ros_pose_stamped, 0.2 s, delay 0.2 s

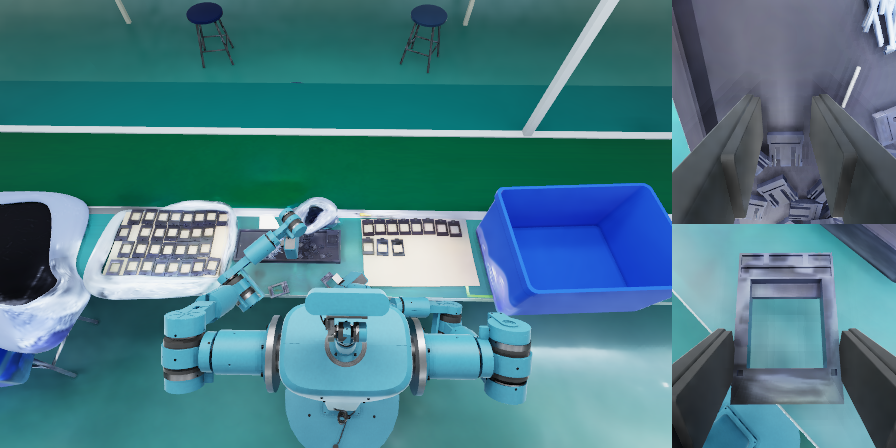R 350 34 45, 40 41 -82, 71 -71 0, 51. L 515 214 13, 0 0 -100, 100 0 0, 24. Camera -166 12 1403, 51 2 -86, 2 -100 -1
right_pose: {position: {x: 0.3499, y: 0.0338, z: 0.0446}, orientation: {x: -0.881, y: -0.365, z: -0.278, w: 0.118}}
right_gripper: {position: 0.0512}
left_pose: {position: {x: 0.5148, y: 0.2139, z: 0.0130}, orientation: {x: -0.706, y: -0.708, z: 0.000, w: 0.001}}
left_gripper: {position: 0.0238}

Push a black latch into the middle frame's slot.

right_pose: {position: {x: 0.3499, y: 0.0338, z: 0.0447}, orientation: {x: -0.881, y: -0.365, z: -0.278, w: 0.118}}
right_gripper: {position: 0.0402}
left_pose: {position: {x: 0.5148, y: 0.2122, z: 0.0130}, orientation: {x: -0.706, y: -0.708, z: 0.000, w: 0.001}}
left_gripper: {position: 0.0205}
